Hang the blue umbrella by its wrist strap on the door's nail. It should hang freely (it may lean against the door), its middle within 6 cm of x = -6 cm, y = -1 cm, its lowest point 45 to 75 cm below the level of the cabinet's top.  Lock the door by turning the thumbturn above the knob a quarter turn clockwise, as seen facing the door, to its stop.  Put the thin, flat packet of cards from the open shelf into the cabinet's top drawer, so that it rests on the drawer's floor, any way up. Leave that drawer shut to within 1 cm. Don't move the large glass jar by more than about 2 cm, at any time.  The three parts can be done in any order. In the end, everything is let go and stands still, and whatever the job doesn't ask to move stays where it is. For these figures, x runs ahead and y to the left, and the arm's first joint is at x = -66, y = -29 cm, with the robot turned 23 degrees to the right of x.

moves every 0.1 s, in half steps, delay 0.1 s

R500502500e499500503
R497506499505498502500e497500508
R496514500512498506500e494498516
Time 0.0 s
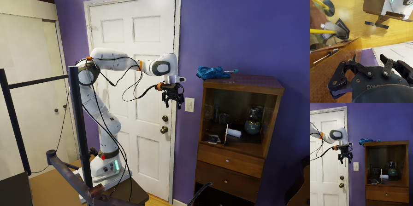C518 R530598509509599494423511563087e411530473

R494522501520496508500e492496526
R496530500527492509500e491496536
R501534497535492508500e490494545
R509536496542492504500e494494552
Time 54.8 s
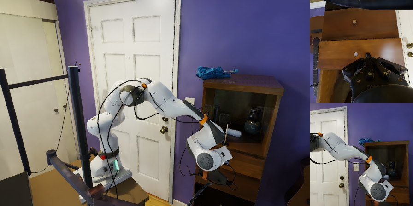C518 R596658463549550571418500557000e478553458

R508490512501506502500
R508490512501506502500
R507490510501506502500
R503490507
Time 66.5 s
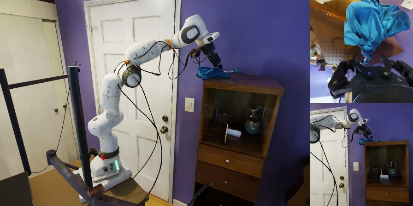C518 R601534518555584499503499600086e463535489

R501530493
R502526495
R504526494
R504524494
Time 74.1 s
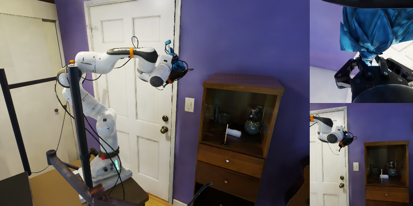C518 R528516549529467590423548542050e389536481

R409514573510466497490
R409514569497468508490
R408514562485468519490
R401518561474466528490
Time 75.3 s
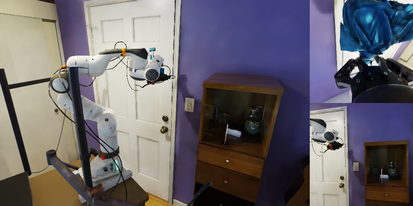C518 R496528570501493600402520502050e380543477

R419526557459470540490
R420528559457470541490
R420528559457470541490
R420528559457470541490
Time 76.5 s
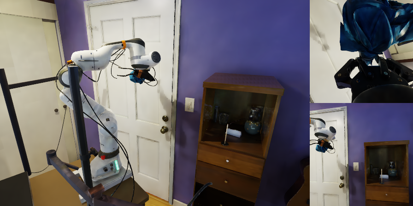C518 R465542589458531585414457473050e387538479

R414532557466472550490
R411532559470472552490
R407528560475474554490
R405526561478474555490e547478524
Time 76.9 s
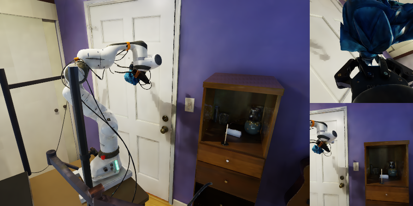C518 R453548597440529574432433471050e394534481

R428518544482480540490
R426520540482480542490
R420520541480480545490
R429514532482482537490
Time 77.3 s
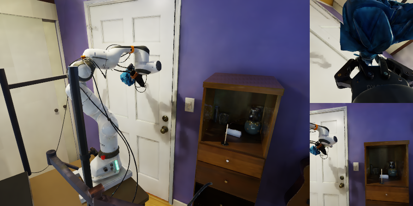C518 R445551603430521568448420471050e399532483

R425518534482482537490
R429514532484482536490
R428512530485482538490
R442510522487484528490
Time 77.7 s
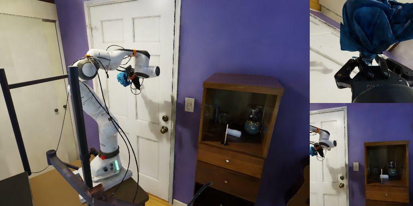C518 R439554608425514564461412472050e402531484

R446508517488484526490
R450504515487484524490
R450502515489486523490
R450502515489486523490
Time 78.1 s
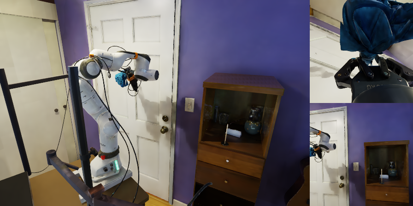C518 R435556611421508561471408474050e405530485

R452502512490486520490
R454502511489486519490
R456500510491486518490
R454500511491486518490
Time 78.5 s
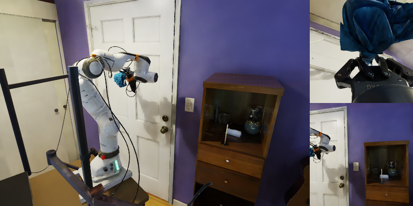C518 R432557613420504559477406475050e407529486

R459498507492488515490
R461496503491488513490
R467494500492488511490
R469494500494490510490
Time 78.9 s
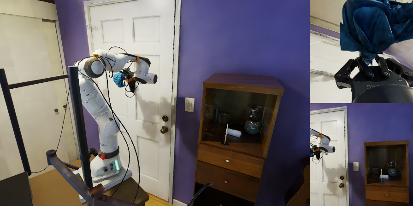C518 R430558614419501558481405476050e408529487

R469492500494490510490
R469492500493490508490
R473496500495490507490
R482496500497494504490
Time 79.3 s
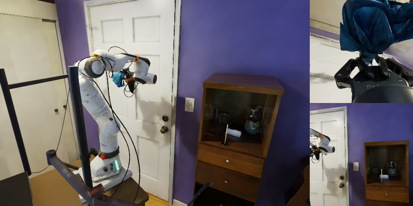C518 R428558614417500556484404477050e408529487

R494496501
R501496502
R504496503
R504496503
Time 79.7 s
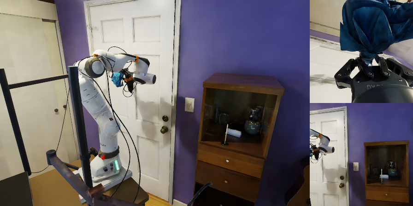C518 R426558614416499555486403478050e409529487

R503496501
R503498501
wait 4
R508520507490498511490
R512538516481494525490
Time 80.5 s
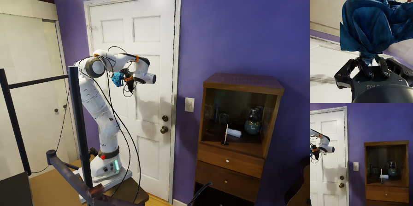C518 R426557614416499555487403478050e410528488

R518556523474492535490
R518566529473490540490
R520568532473490544490
R518566533471490545490
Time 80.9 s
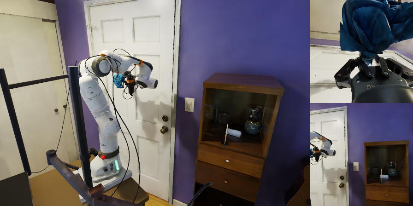C518 R429565616415493553502400490050e417528492

R517562534471490545490
R517558534471490545490
R515556535471490545490
R514556533470490543490
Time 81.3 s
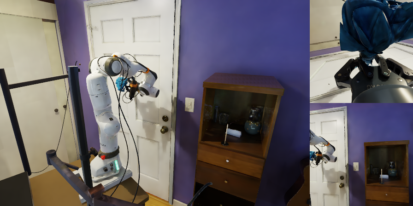C518 R432575621416482552524403506050e430528500

R512558534470488543490
R512558534470488543490
R512558534471488545490
R512558534473490544490
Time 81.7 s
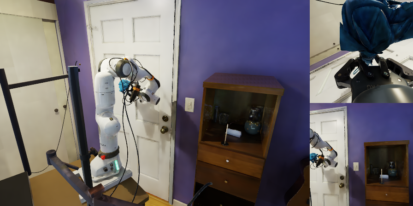C518 R435584625419473552543413522050e442530508

R512558534473490544490
R512560534471488545490
R505540524480490532490
R502536523481492529490
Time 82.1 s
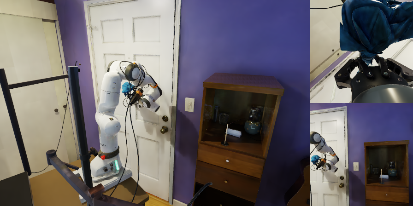C518 R439593629424464554560428536050e453535515

R501532521482492527490
R498530519482492527490
R494522514487492520490
R493518512490494516490
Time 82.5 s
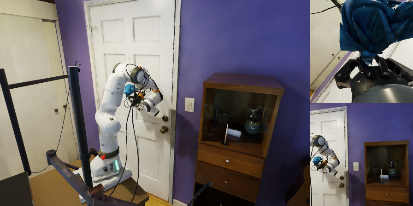C518 R441599632428459556568440543050e459540519

R492516511491494513490
R492514511491494513490
R491514509491494513490
R491514509491494513490
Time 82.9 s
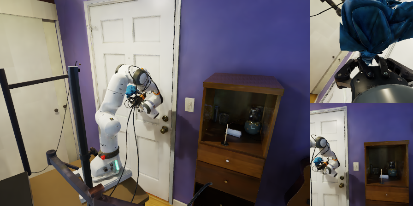C518 R442602634430456557571447547050e462542521

R491516509491494513490
R490514507493496512490
R489508505494496510490
R486504502496496506490
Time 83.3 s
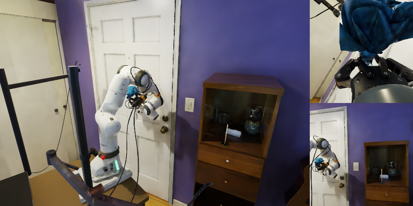C518 R443605635432455558573453550050e464544523

R485498501
R485496501
R484496499
R484496499
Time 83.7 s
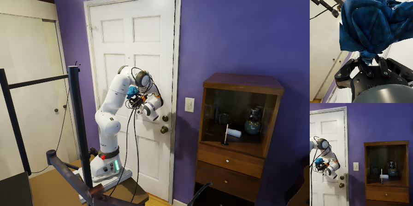C518 R443605635433454558574455550050e465545523

R484498499
R488498499
R495500498
hold
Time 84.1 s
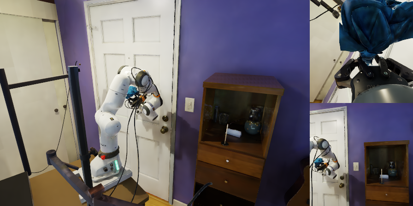C518 R441605636432453557573455552050e465545524

hold
hold
hold
hold
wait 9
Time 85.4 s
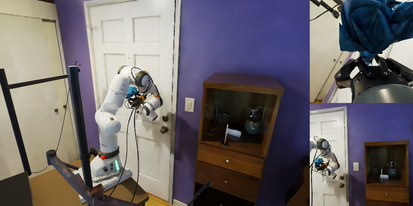C518 R441605635432454557573456551050e465545523

hold
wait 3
R504506513
R509510529499500498490
R512514539
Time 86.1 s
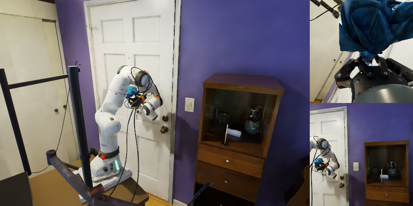C518 R441605635432454557573456551050e464545523

R514516547496500497490
R512518552
R512522552
R507520543
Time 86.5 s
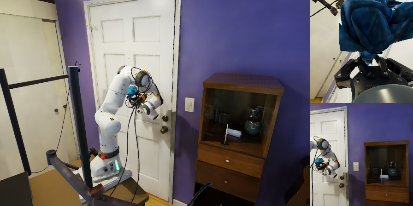C518 R443605639432456559573455551050e465545524

R500520538
R496518533
R491518531
R488516530
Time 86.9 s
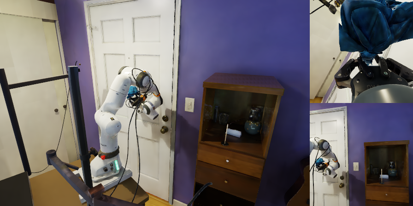C518 R442606641432456559573456552050e465546526

R486516531
R486514531
R490514529
R494512525
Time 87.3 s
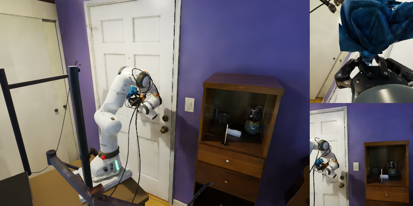C518 R440607643432456558573456552050e465547527

R498512523
R501512521
R501512521
R501512521
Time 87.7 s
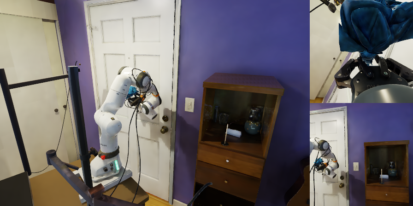C518 R440607643432456559573456553050e465547527

R500510518
R498508514
R497504508
hold
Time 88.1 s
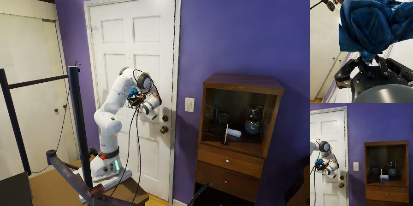C518 R440608646432456558573456552050e467549529

hold
R497498495
R497498495
R497498495
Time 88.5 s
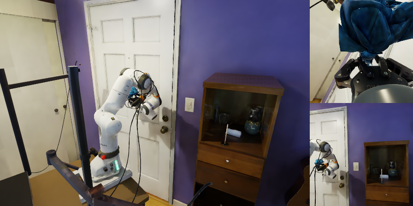C518 R440609647432455558573456552050e467550529

R497498495
R497498495
R497498495
R497498495
R499500494
R499498494
R500500496
R500500496
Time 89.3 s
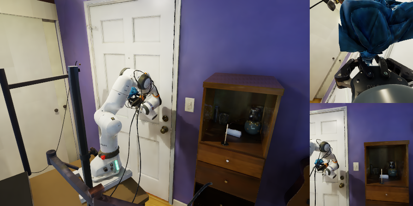C518 R440608646432455558573455552049e467550529

R500502496
R500502496
R501502497
hold
hold
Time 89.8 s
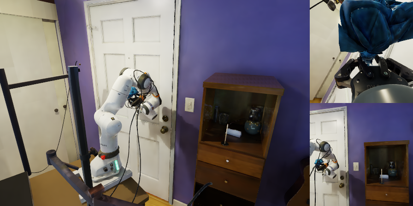C518 R440608646432456558573455552049e467549529

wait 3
R480510505505504497490
R458520509510508493490
R440532513515512486490
R429542519519518484490
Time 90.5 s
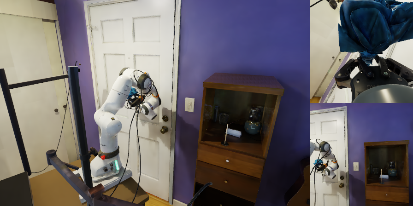C518 R437610645431456558572452550049e466549529

R432548520522522481490
R439556521524526480490
R449562518526528476490
R455566517528530475490
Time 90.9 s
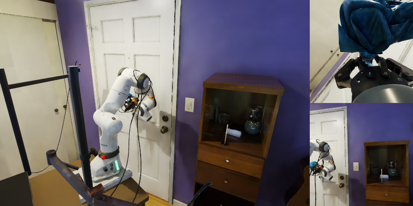C518 R426617646431460560569438538049e464550532

R460570517529530473490
R461572516529530473490
R468574516530530470490
R474576515530528470490
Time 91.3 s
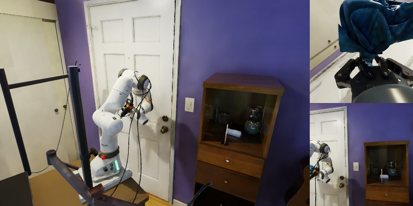C518 R419626647432462563561423520049e464553536

R482580513531528467490
R489582514531528467490
R492584515531528467490e521558539
R492584515531528467490e522560541
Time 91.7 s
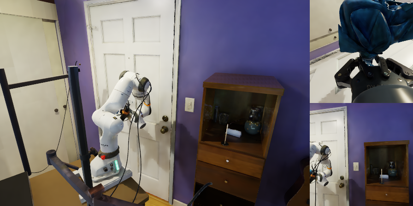C518 R416637646433465566546411501049e465557540

R496586515532528465490
R501584515532526465490
R509582514532526465490
R514578515531524463490
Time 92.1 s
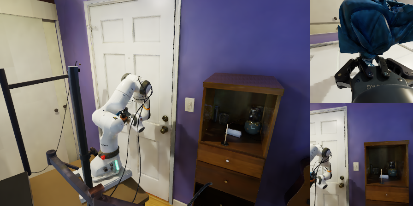C518 R414647646435468569527405483049e467562543

R519574517533524462490
R523572520533524462490
R526570521533524462490
R527570520533524462490
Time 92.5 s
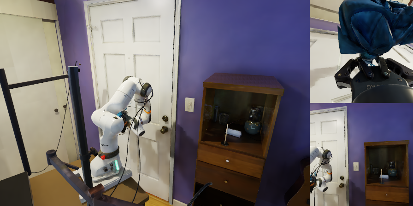C518 R417658645436472572502406465049e469568546

R529564519532522465490
R527558520529520468490
R523550520525516474490
R513536518519512484490
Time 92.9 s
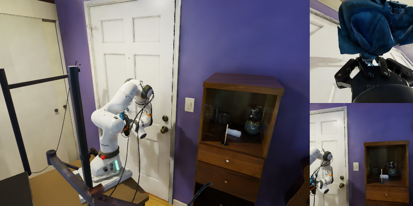C518 R422665646438474574483412456049e470572548

R510530517516510488490
R507526514515508490490
R509526514515508490490
R511526513515508490490
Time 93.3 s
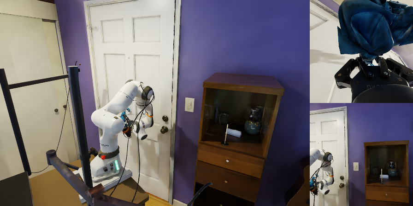C518 R424668646439475575474417451049e471574549

R511528513515508490490
R511528513515508490490e508542516
R508524512514506493490e507540514
R503520510512504497490
